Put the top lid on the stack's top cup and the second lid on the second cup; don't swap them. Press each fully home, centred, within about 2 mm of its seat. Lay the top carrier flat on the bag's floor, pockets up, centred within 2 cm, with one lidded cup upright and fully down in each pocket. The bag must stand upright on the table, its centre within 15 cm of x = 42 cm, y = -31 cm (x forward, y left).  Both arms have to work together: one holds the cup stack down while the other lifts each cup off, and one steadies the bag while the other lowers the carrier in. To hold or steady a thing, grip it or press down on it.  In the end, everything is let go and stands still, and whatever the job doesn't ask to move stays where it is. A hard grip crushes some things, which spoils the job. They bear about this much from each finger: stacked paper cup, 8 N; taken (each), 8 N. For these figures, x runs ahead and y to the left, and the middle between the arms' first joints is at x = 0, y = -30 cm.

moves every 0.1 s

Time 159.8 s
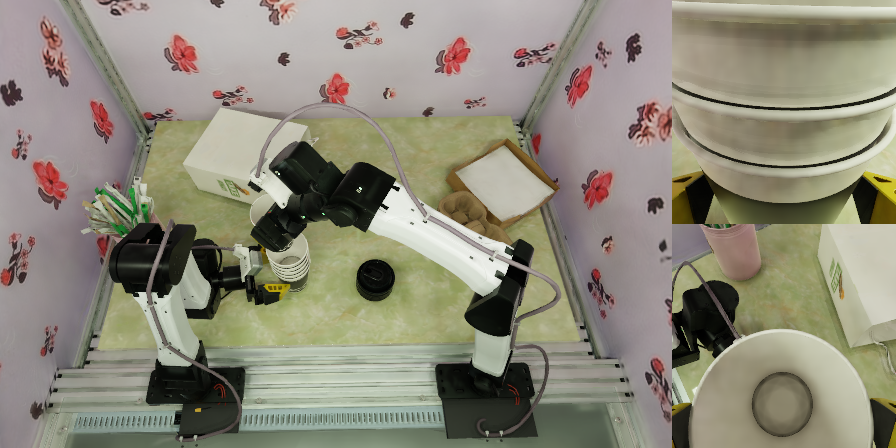C559 R468662359445576535550496587087 L467720352597518519520498402073

R509499494494499489500
R509516493494499489500
R509524493494499489500
R504521496495499492500
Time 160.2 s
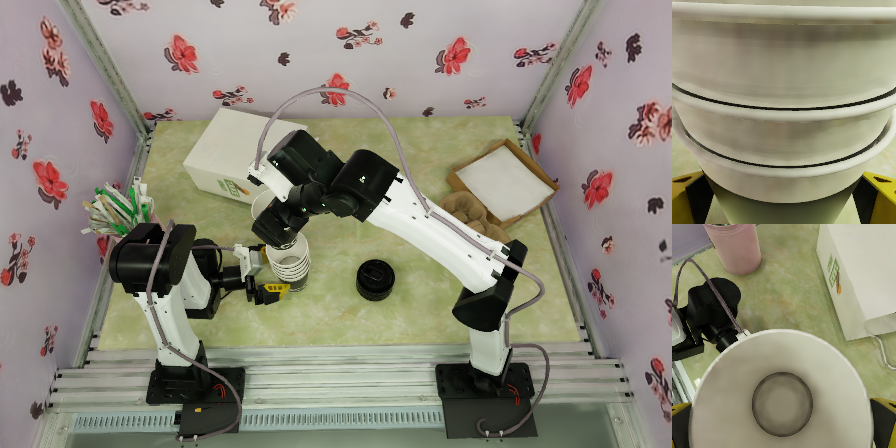C559 R470660358448579533550496587087 L467720352597518519520498402073

R501518497496499493500
R500516499497499495500
R499512499497499496500
R499505499
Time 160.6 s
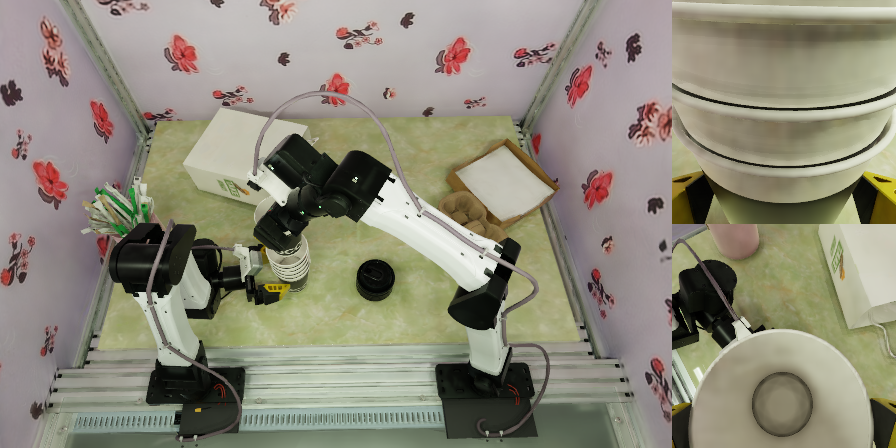C559 R470664357452582531549496587087 L467720352597518519520498402073

hold
R500498500
R499497500
R499497500
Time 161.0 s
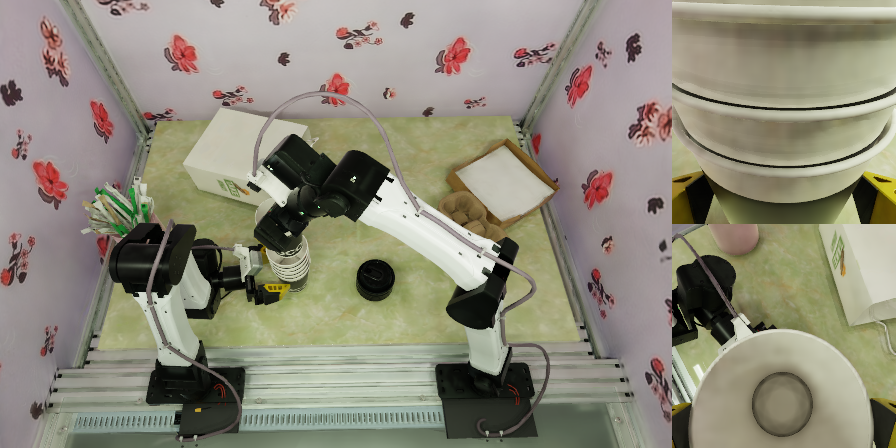C559 R470665357453583531549496587087 L467720352597518519520498402073

R499497500
hold
hold
hold
hold
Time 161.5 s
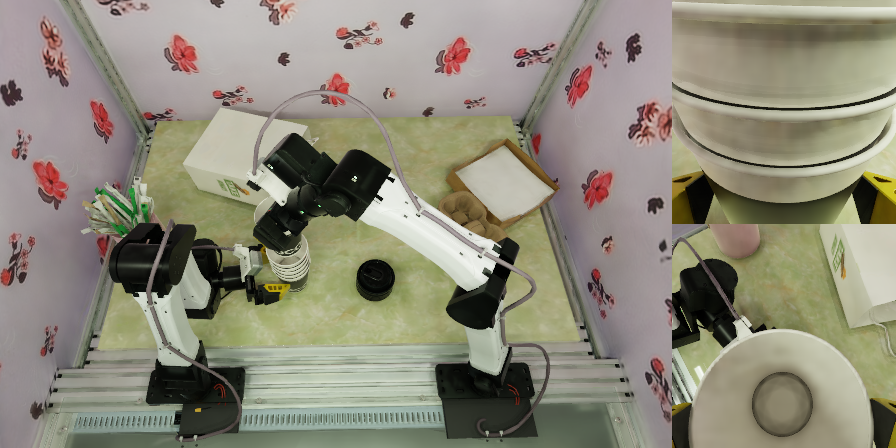C559 R470664357452582530549496587087 L467720352597518519520498402073

R514497505500502500500 L500500500500499500511
R528494509500504500500 L500500500500499500511
R527495508500504500500 L500500500500499500507
R538491510501505501500
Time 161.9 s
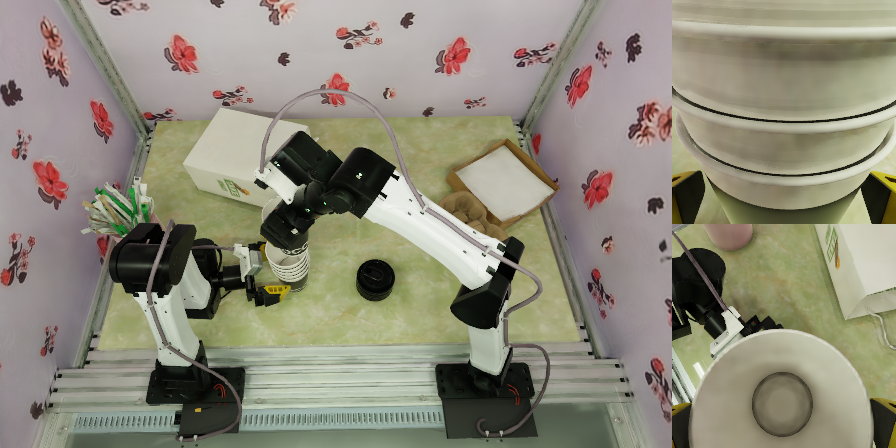C559 R474665359454584530551497586087 L467720352597517520520499402083

R543486509502505502500
R549485510502506502500 L499502500
R537484509503504503500 L499502501
R536491507503504503500 L496502500
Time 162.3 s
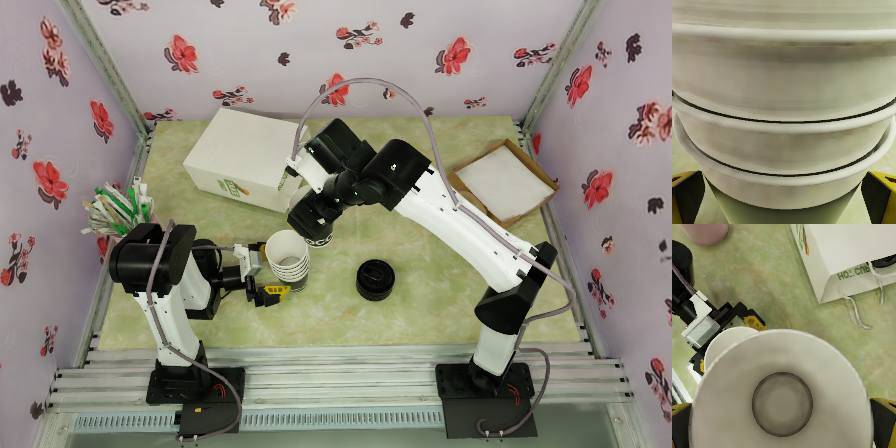C559 R486663363456584533557497582087 L467720352597517520520499402083

R538499506501504502500 L493501499
R545503508501505502500 L490501498
R534495510503504504500 L492500497
R531497509504504504500 L490495494
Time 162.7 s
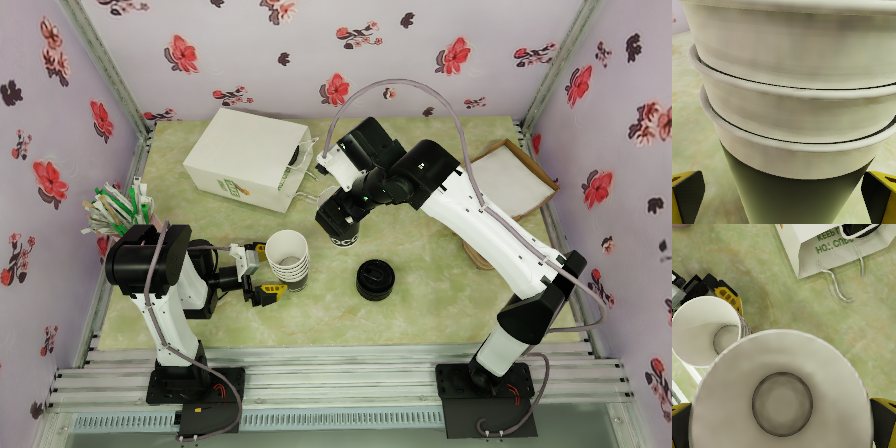C559 R500666365460585534562498579087 L464721353596518523524497403083

R530502509504503504500 L487492492501503499500
R537510510503504503500 L483490491501504499500
R530505510504504504500 L487493491500504498500
R528505510505504504500 L487489490499504498500
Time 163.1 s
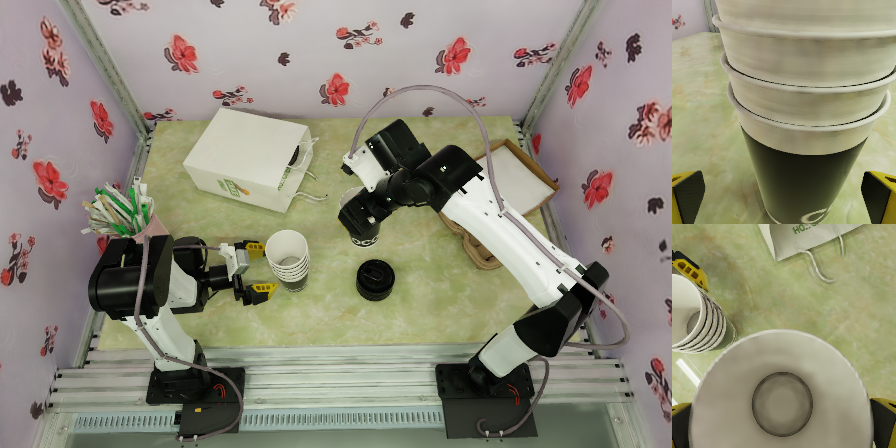C559 R511670368463586535566499575087 L459719353595519525525499403083

R527507510505503505500 L484486488498504498500
R533514511504504504500 L480479490500503497500
R526509511504504503500 L485480488499503496500
R524510510505503504500 L484475485497500496495
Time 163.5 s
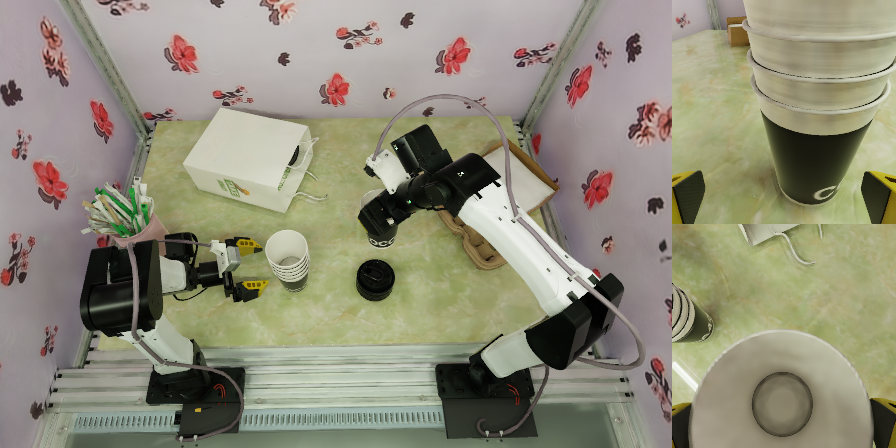C559 R521676371464586536570499571087 L453717354594522525525502403082

R524512510506503504500 L482466486497497497495
R531519510505504503500 L480457489498495498500
R525511510506503503500 L487462490498496497500
R523511510507503503500 L492466493496495499495
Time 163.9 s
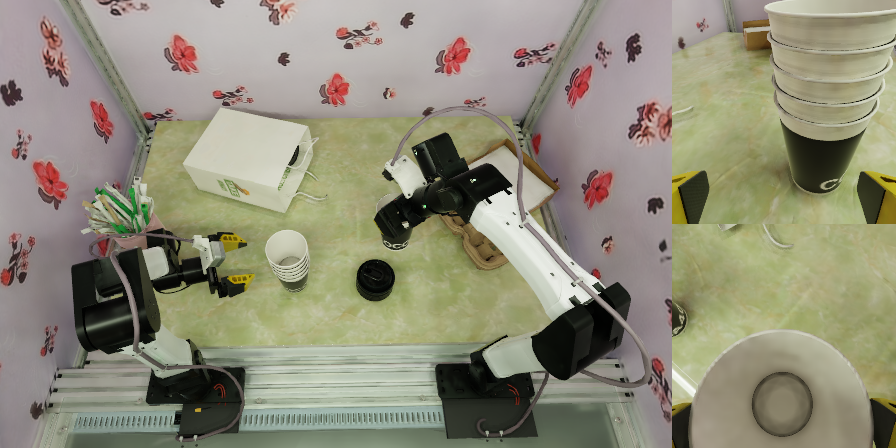C559 R530684373466586537574500567087 L447709354592523531531504405078

R524514510507503503500 L494468495494493501495
R531519510506504503500 L491464502494491504495
R525513509506503503500 L492472502493492503495
R521515508507502503500 L495476507490491504495
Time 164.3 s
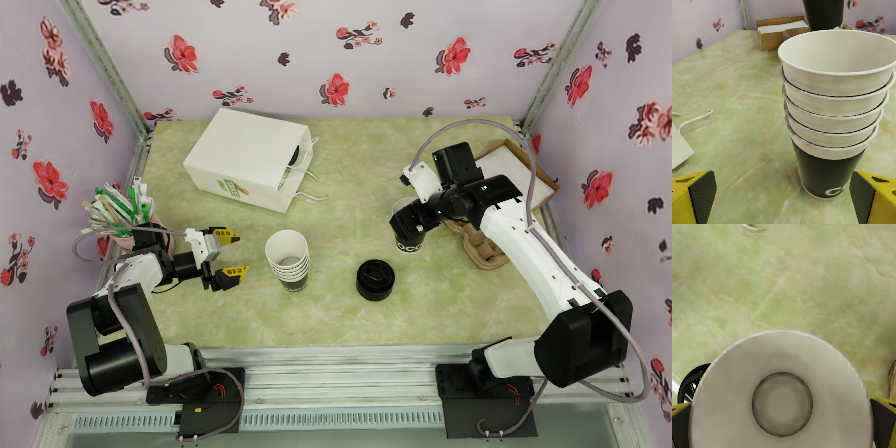C559 R539691375468586539578500563087 L445700354588529537537506407070

R520518508508502503500 L497475512490489505495
R526524508508504502500 L498469516492488508495
R519515508507503502500 L498473515496491506495
R513517508508501502500 L502470521496489507495
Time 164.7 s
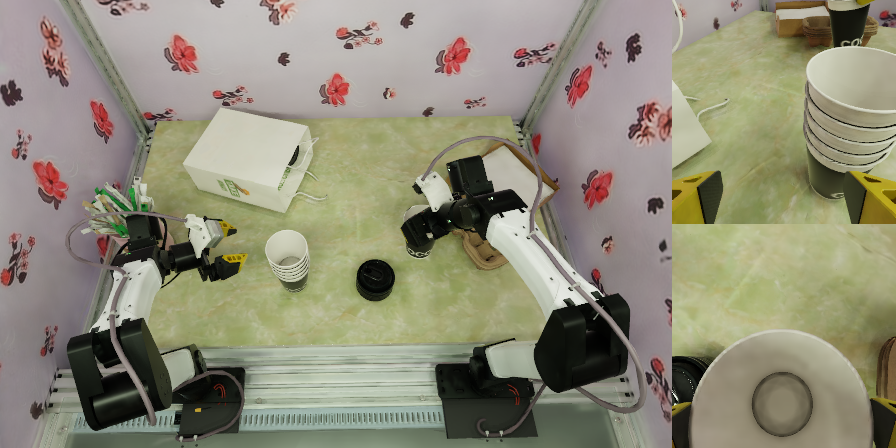C559 R546699376470586541581500559087 L445695357583537543545503411064

R509522508509500502500 L506468526496487508495
R509526506507501502500 L508465525498488509495
R506523505507500502500 L508461531501485509495
R502516507508500502500 L509464534500483510495
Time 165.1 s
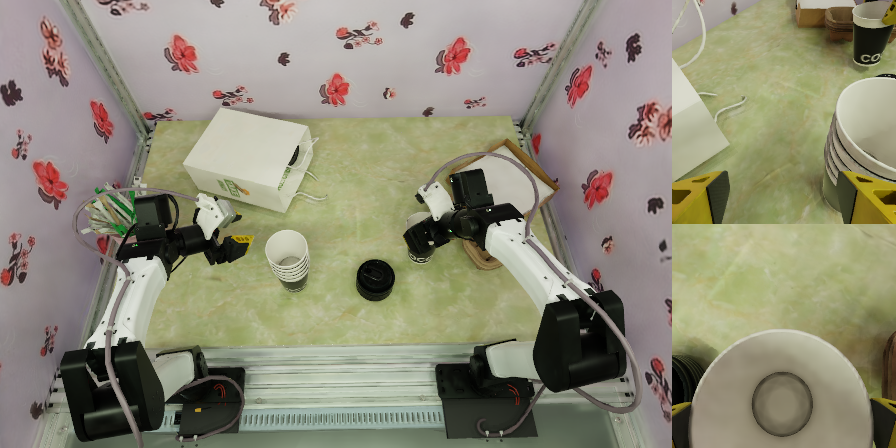C559 R549708377470585543581499558087 L450688364574548548553503415056

R500516507507499502500 L511467533500483510495
R501514505505500502500 L513467537502482510495
R501511505505500501500 L514471541503480511495
R501510503504500501500 L513477539503481510495
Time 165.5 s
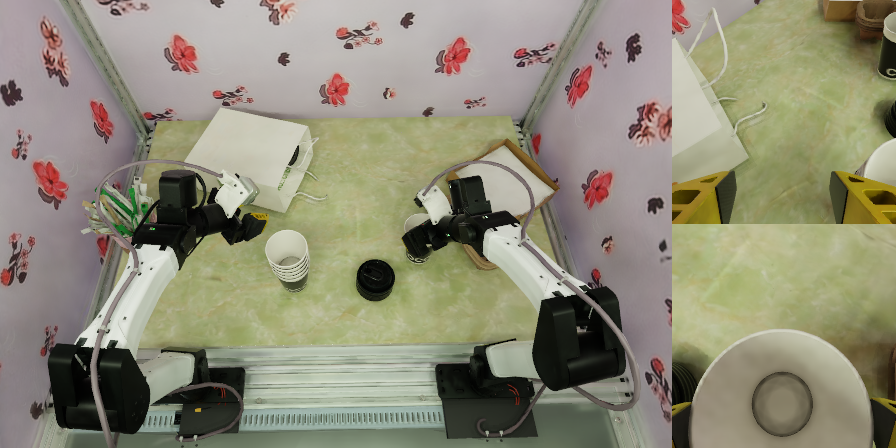C559 R548712378469584546581498558087 L458681372562556554562508422049

R502508502503500501500 L514480541505480510495
R502507501 L514480543507478511495
R502506501 L514479540508480510495
R502506500 L515480541510479509495
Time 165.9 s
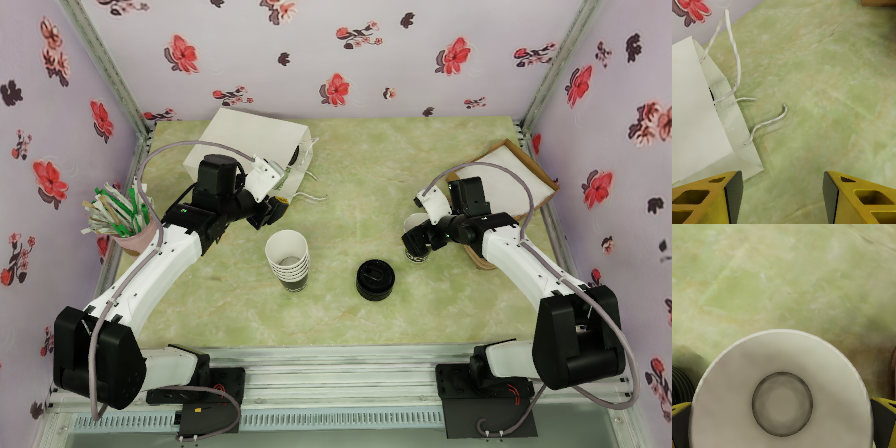C559 R548712378469583547581497558087 L467682380547564562570516430042

R502506499 L515480543512478508495
R502506498 L514480540512480506495
R502504499 L514482541512481504495
R502504498 L510481540513481503500
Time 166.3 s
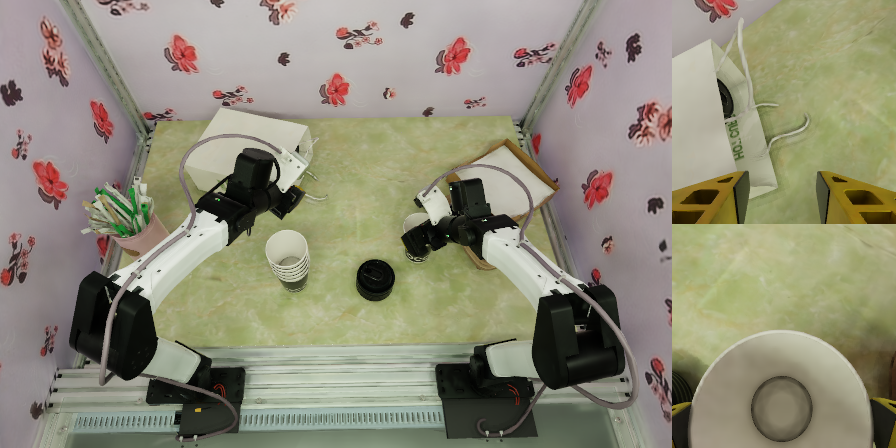C559 R548712379468582548581497559087 L475684389531565569577525442035

R502504497 L511481539513483502500
R503504496 L511480533513486501500
R503504495 L507479530512488499500
R503504495 L505478526512490498500
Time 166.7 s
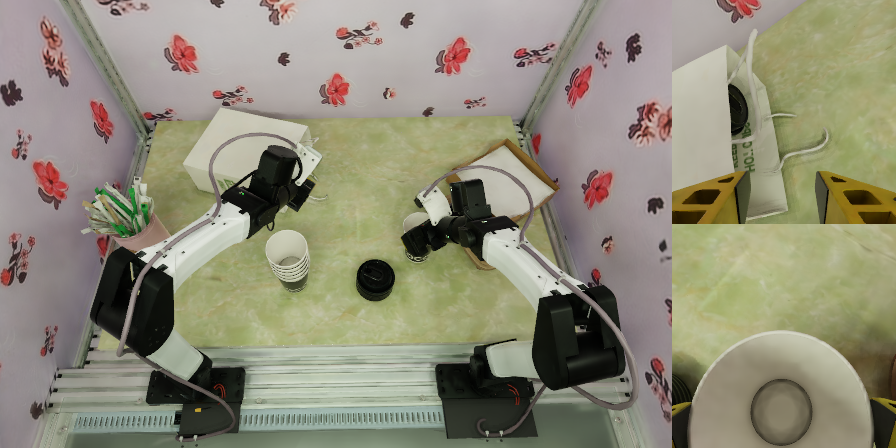C559 R548712379467581549581497559087 L478687396521563575582531451035

R503504495 L505477524511492497500
R503504496 L506478521510494497500
R503504496 L507478519509495497500
R503503497 L507478518509496498500
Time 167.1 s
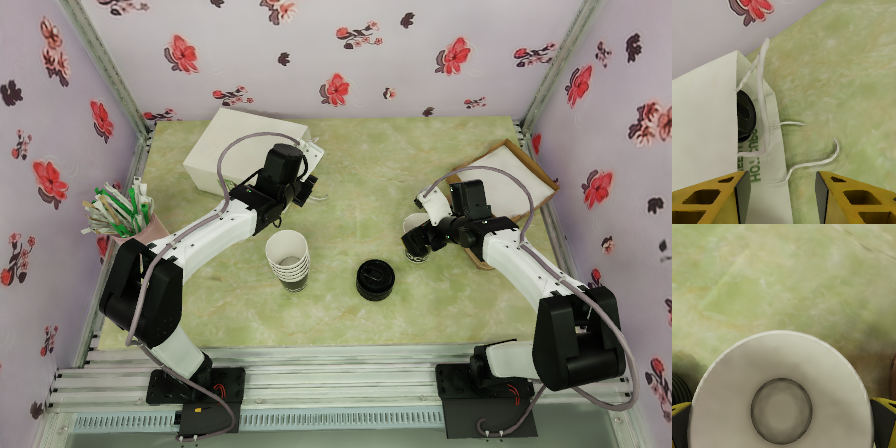C559 R548712379467581549581497559087 L479688399517561577584533456035

R502503496 L507479518508496498500
R502503497 L507480517508496498500
R502502497 L505479514508497498500
R501502498 L505479511507497497500
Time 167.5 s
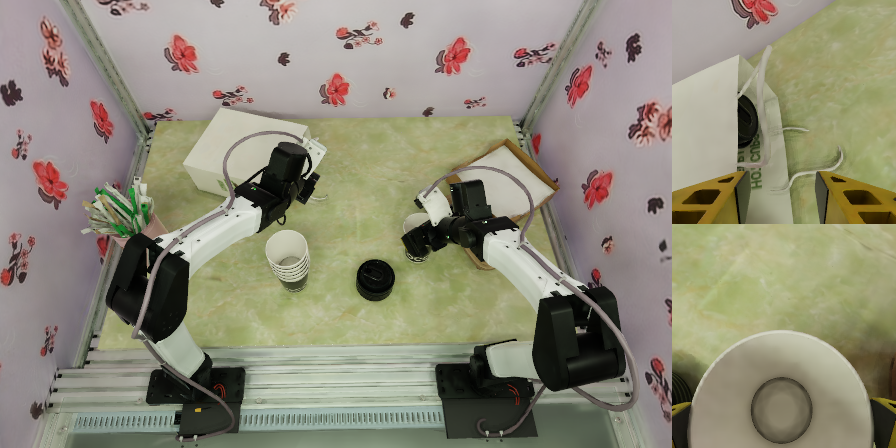C559 R548712379467581549581497559087 L480688401515560578584534458035

R501502498 L504478510507498497500
R501502499 L504478509507498497500
R501502499 L504479509507498498500
R501502499 L504479509507498498500
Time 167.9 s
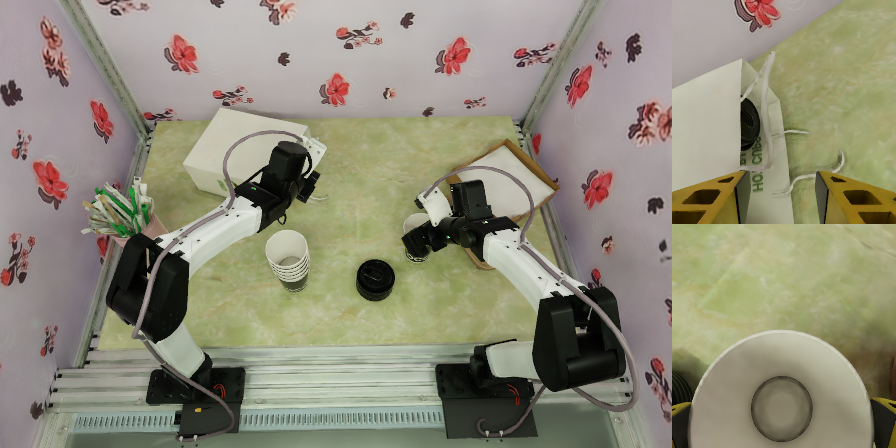C559 R548712379467581549581497559087 L480687402515558580585534459035

L504482508506499498500
L502488505504499499500
L500495502
L500500501
